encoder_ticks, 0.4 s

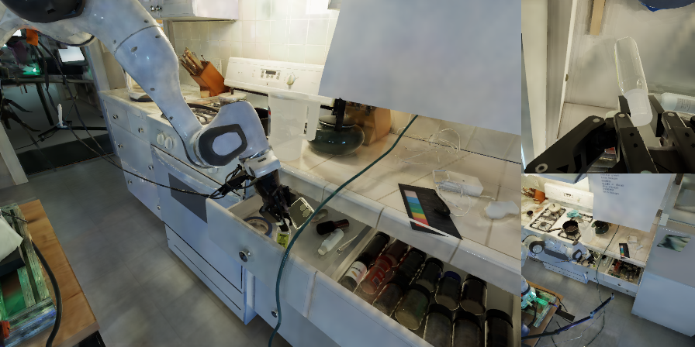R joints -12 44 -25 -106 -14 168 61, 572 -438 114, 12 -45 -88, 96 27 -1, 23. Camera 128 -758 565, 64 60 -48, 70 -72 2
1913,2554,1763,839,1889,3959,2743,23

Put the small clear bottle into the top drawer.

1917,2617,1755,897,1896,3971,2761,0
